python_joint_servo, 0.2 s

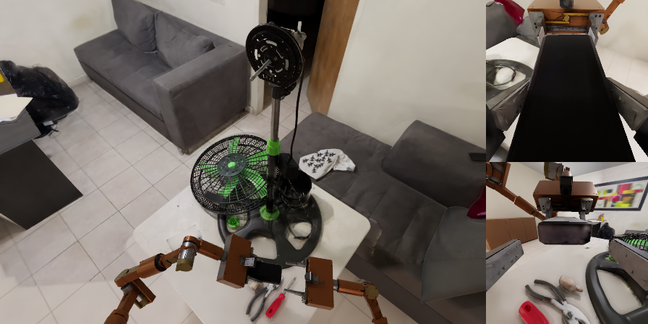R joints 141 -73 -91 -99 101 64 -65, 580 -85 202, 9 100 2, 100 -9 1, 84. L joints 4 72 -50 -110 -71 73 12, 588 18 214, -8 -81 -58, -100 9 1, 64. Base. Head 0 60. Camera 297 35 1187, 63 7 -78, 9 -100 -2
right.servo_j([2.464, -1.270, -1.594, -1.736, 1.760, 1.116, -1.135])
right.gripper.move(0.084)
left.servo_j([0.078, 1.256, -0.868, -1.914, -1.236, 1.274, 0.215])
left.gripper.move(0.064)
base.move(0.000, 0.000, 0.000)
head.move(0.000, 1.050)

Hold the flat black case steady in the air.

right.servo_j([2.510, -1.342, -1.656, -1.692, 1.692, 1.082, -1.135])
left.gripper.move(0.053)
base.move(0.000, 0.000, -0.003)
